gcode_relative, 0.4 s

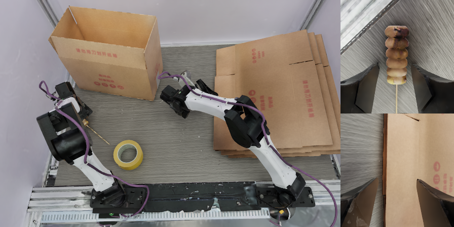R 405 -60 74, 71 -57 -42, -5 -63 78, 63. L 331 510 24, 30 40 -87, 79 -61 -1, 51. Camera -148 64 963, 47 4 -88, 0 -100 -5

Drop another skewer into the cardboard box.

T2 G91 G1 X-0.4 Y-1.4 Z12.8 A-0.3 B0.0 C-0.2 S11.6
